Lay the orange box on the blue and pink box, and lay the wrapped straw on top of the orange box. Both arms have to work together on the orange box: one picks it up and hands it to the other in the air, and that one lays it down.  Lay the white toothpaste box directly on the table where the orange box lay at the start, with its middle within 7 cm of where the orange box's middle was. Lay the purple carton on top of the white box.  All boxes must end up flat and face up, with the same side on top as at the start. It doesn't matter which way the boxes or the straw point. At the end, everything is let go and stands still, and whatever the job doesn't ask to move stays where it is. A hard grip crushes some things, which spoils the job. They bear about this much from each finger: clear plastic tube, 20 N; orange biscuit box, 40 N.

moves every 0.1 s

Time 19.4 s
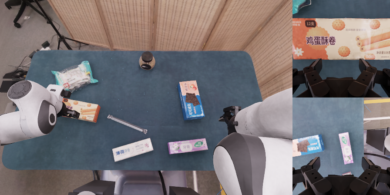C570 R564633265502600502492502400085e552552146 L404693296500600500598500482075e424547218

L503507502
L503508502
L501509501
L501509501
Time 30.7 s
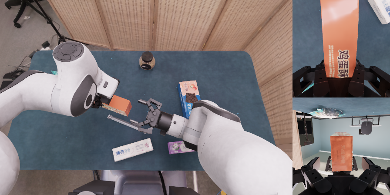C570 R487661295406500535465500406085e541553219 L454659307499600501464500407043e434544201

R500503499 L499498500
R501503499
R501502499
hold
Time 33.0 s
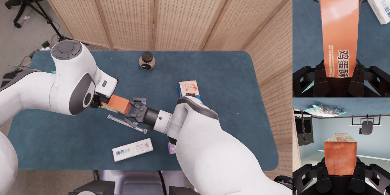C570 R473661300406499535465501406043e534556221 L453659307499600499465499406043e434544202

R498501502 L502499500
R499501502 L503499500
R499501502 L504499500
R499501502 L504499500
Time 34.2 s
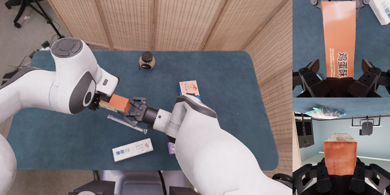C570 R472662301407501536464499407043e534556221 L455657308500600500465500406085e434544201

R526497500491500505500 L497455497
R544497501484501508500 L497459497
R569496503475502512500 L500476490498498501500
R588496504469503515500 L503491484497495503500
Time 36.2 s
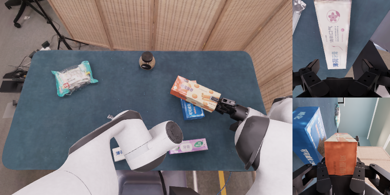C570 R579680313413507548493400503043e574580248 L483689253456588485529498404085e447546209

R496496499499496502500 L496504508
R497494497500497501500 L496504508
R498494496500497501500 L496504506
R498495496 L498504504
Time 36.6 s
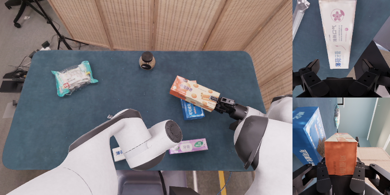C570 R578680314412507547494400503043e574580249 L482689254455588486529499404085e447546210

R499496496 L500503502
R500497498
R501498498
hold
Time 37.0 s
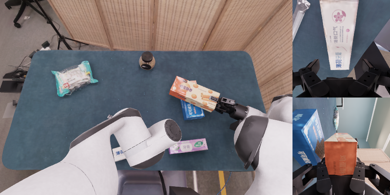C570 R578679313411506545495400503043e574580249 L482690255455588486529499404085e447547211

hold
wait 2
R498501500
R498501500
hold
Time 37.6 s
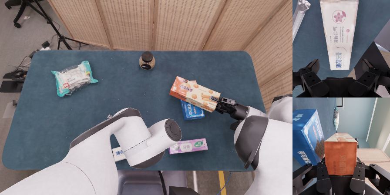C570 R578678313411506545495400503043e574580249 L482690255455588486529499404085e447547212

hold
hold
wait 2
R501503500 L500502499
R501504500 L500505500
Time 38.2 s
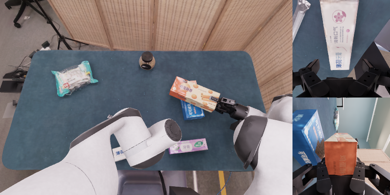C570 R578679313411506545495400503043e574580249 L482690255455588486529499404085e447547212

R502512500 L501518501
R504519500 L503531501
R505523501 L504541500
R506525503 L504546500
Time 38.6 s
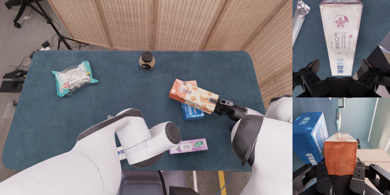C570 R578683312411508544494400506043e574583250 L482696256455588489528502404085e448549217

R506518504503501500500 L504537500
R506511506504501501500 L505526501
R505505506504502501537 L505515502499499500460
R505503506504502501537 L504507503500500500460
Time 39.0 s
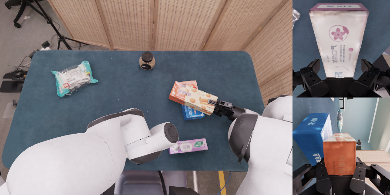C570 R578686311410508543494400506051e575586252 L483703256455588486528500404078e450552226

R504503506503502501534 L503503503500500500460
R504503506503502501525 L502503502500500500460
R504503505503502501515 L501503502500500500466
R504502503502502500506 L501503501500500500474
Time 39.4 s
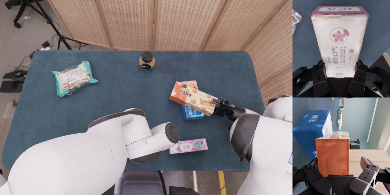C570 R579687312411506545495400504080e576587252 L483703256455588487528500404052e450553226

R509501498 L500503501499500500478
R515500494 L500502501499500500478
R525498488 L500502501499500500478
R533497482 L500501501
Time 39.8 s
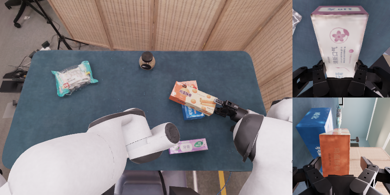C570 R584687312412505547495400502080e579587252 L483703256455588487528500404052e450553226

R530493480 L500496501
R525489481499497499500 L500491501
R513471486499496499500e504479486 L500473501
R503454491499496498500e496464479 L499455501
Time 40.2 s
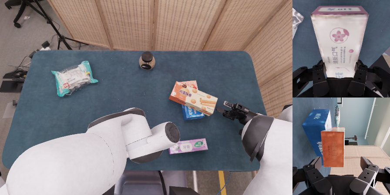C570 R593684308412504548496400501080e584588250 L484703256455588487528500404052e450552225

R496441494499496497500 L490445505499502500490
R493432494499497497500 L480442510500504501490
R486444487502497491505 L458456522500508500490
R480461480505496486505 L439472530499510500490
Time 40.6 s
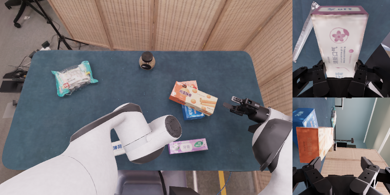C570 R594669308411505545493400497082e582578245 L482689261455589490525502403052e447547213

R471481471510494477500 L420486538498512500490
R464493466515491471500 L410495545498513500490
R460498462518488468500 L408499548498515499490
R459497460520486467500 L411500548498516499490
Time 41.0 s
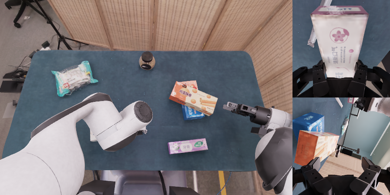C570 R587666301411524538467408479085e573565236 L455686278453588495513501401052e441545209

R460495459522484468500 L414499548498517499490
R461494458523482469500 L416498548498517499490
R461493457523480470500 L418501549498517500490
R461493456522479471500e496456407 L419505550498516500490
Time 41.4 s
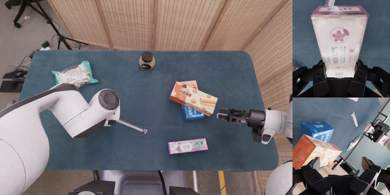C570 R579667293415545528447430452085e567554221 L429685293453588503497502400052e435546213

R461493456522477473500 L429515547498515500490
R460492456522475474500 L437524545497513500490
R460494456522473476500 L456529534497510500490
R460496457522471477500 L473530524497507499490
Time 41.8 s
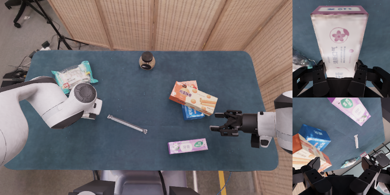C570 R571667283424563517448457426085e567546200 L410690304453588507486501401052e429548222

R459505458521469478500 L488522516498505499490
R459513459520468479500e508497435 L496513510499504499490
R460526460518466479500e503499456 L498505508
R462537460517465479500 L497500506
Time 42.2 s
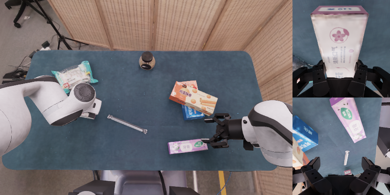C570 R562669274433574509465479409085e569544186 L409695306454588507483499401052e427551227

R467544460515464480500 L497498505
R470547461513464482500 L496498504
R475543467510470485500 L496499503
R480539474508475488500 L497500502
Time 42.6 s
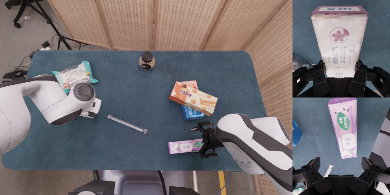C570 R553682265446584499496496400085e567544185 L409695307454588508483500402052e427551228

R488530482505483491500 L498500500
R494522488503489494500
R497514493502494497500
R497508496502497498500
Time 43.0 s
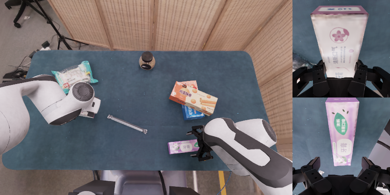C570 R551689261452588494510498401085e565544190 L408695307454588509483500401052e427551227

R497505498
R496503498
R496503498
R496503498
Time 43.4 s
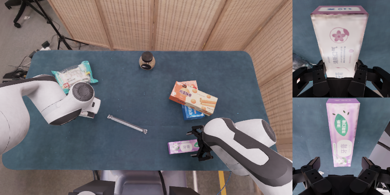C570 R551689261453588494511499401085e565544190 L408695307454588508482500402052e427551228

R496503497
R497503496
R498501497
hold
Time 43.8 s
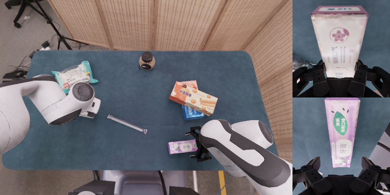C570 R550690260454588494511499401085e565544191 L408695307454588508482500402052e427551228

hold
R500498501
R500498501
R499498501
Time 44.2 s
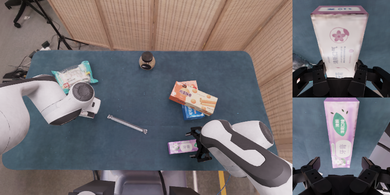C570 R550690260454588494511500401085e565544190 L408695307454588508482500402052e427551228

R499498501
R499498501
hold
hold
hold
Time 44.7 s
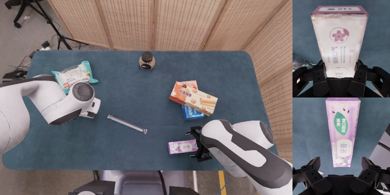C570 R550690260453588495511500401085e565544190 L408695307454588508482500402052e427551228

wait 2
R500503499 L500503500
R500506499 L500505500
R501519500 L500514501
R503532500 L500522502
R506543500 L499525504
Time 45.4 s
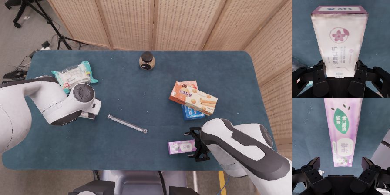C570 R548692260450587498509503400085e564544194 L409698306454589508481499402051e426552230

R509549501498498496500 L499525506
R511541503497498495500 L499518507501499501527
R510531505497498495500 L499510508502499501527
R508520506498498496460 L499504508502499501527
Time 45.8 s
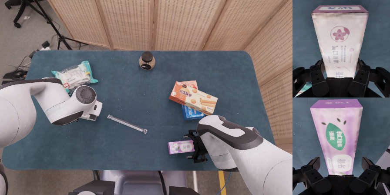C570 R550701259451587497509501400085e557546206 L408703305455589507481498402059e425555234

R504511507499498498460 L499501508503499502519
R502507506499498498460 L499497507502499502511
R500506505499498499460 L499494505
R500506504499498499469 L500475503
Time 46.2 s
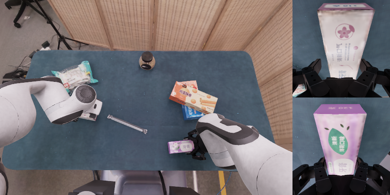C570 R551703260452588497509501400050e556547209 L408702307455589508481499402078e425554233

R500506502499498499478 L500457502
R501503500498498499483e498502505 L500430500
R501502500498498499483 L500409496
R501501500498498499483 L498406489500499502500
